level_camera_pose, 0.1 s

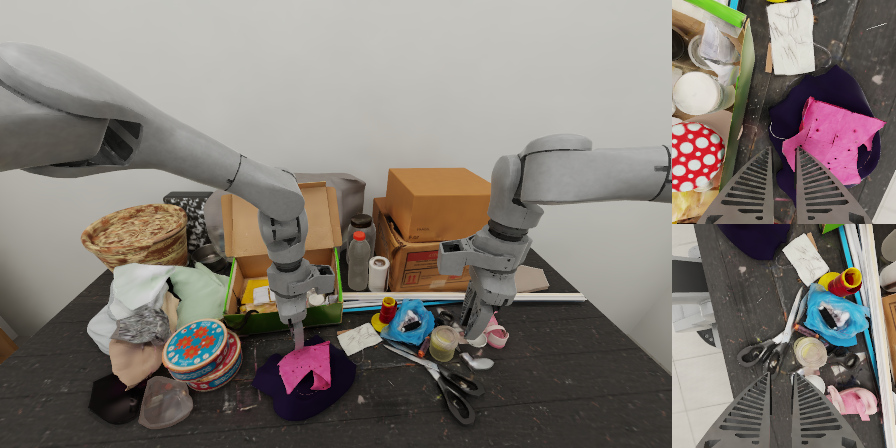R 285 479 389, 0 100 0, 18 0 98, 28. L -94 586 438, 0 100 1, 35 1 -94, 28. Base. Camera 649, 0 50 86, 100 -1 0
R571620347500600500518500598028 L477646360500600501535501406028 B500500500

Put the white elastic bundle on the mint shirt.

R571620347500600500518500598029 L476643360500600501534501406030
